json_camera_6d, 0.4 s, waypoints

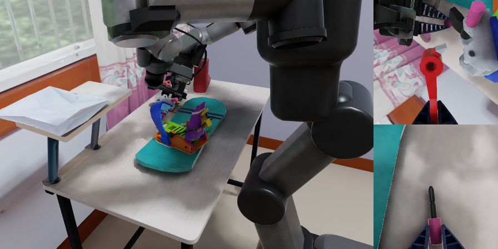R -92 -51 1255, -36 93 7, -93 -36 -4, 11. L -111 -145 1028, -12 25 96, -13 96 -26, 6. Camera 601, 0 -87 -50
{"right": {"position": [-0.092, -0.051, 1.255], "rotation": [0.008, 0.076, -0.997, -0.933, -0.359, -0.035], "gripper": 0.011}, "left": {"position": [-0.111, -0.145, 1.028], "rotation": [0.985, 0.154, 0.080, -0.128, 0.956, -0.265], "gripper": 0.006}}

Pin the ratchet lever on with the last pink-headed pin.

{"right": {"position": [-0.093, -0.075, 1.241], "rotation": [0.013, 0.078, -0.997, -0.932, -0.360, -0.040], "gripper": 0.000}, "left": {"position": [-0.111, -0.145, 1.028], "rotation": [0.985, 0.153, 0.081, -0.127, 0.956, -0.264], "gripper": 0.000}}
